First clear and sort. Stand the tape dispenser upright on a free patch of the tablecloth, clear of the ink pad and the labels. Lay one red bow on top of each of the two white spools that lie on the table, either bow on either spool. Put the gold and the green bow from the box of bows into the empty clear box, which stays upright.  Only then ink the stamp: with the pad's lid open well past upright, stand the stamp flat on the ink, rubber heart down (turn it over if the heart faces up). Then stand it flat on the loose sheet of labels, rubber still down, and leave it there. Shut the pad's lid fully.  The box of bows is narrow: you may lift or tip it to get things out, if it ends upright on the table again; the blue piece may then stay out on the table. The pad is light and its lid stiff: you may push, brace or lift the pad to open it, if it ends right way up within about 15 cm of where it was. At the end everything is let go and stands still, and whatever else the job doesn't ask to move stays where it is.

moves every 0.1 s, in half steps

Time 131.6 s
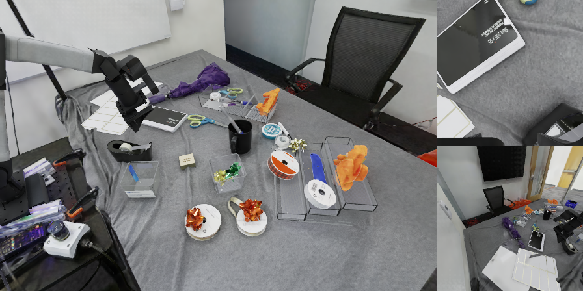C542 R413631432514595527553516417075

R566482609531450455500
R566482609531450455500
R560476595531464463500
R558472595531468465500
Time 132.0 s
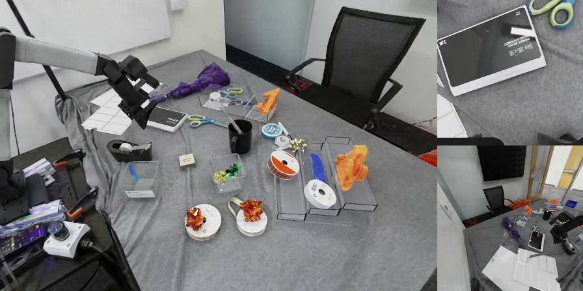C542 R415634438518593532572510431075

R554470593531470467500
R552470593533470467500
R548468587530476473500
R545466585530478475500
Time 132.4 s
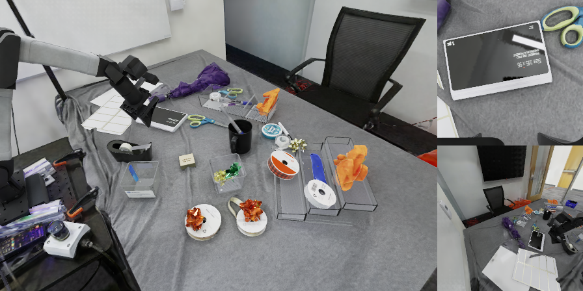C542 R417636441520591536581505441075

R541468581530480477500
R541466585530480479500
R538466587532480479500
R536466587532480479500
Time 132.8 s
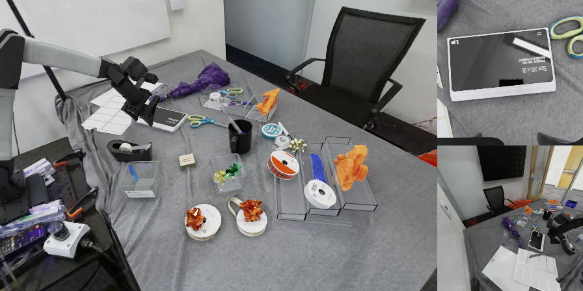C542 R418638444521590537586502448075

R539464585532482479500
R537460579532486481500
R535460573530490485500
R533460569530494487500
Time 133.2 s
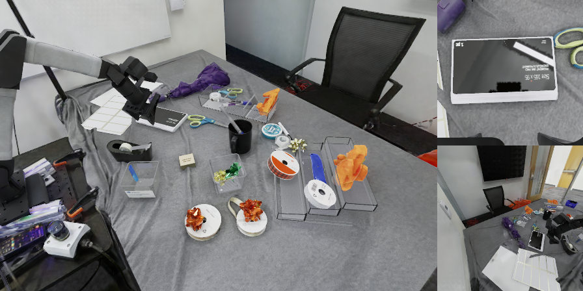C542 R419638445521589539588500453075

R531460567530496489500
R531458567530496489500
R531458567530496489500
R529460563528496488500
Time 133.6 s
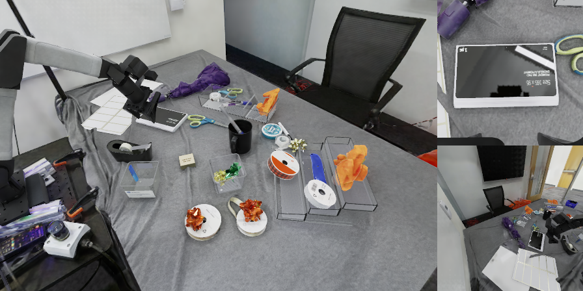C542 R420636448522587544589501455075

R525468550524498490500
R517478534516500492500
R512488518508502496500
R508494508
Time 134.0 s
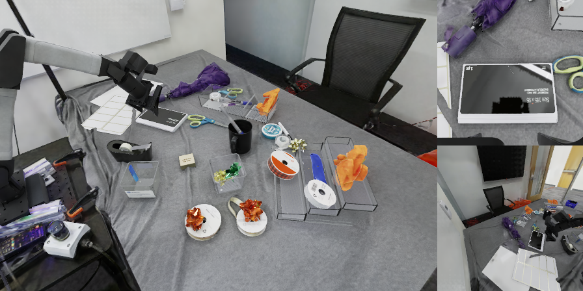C542 R422633454524583551590501456075

R504498502
hold
R498506496
R498506494
R498506494
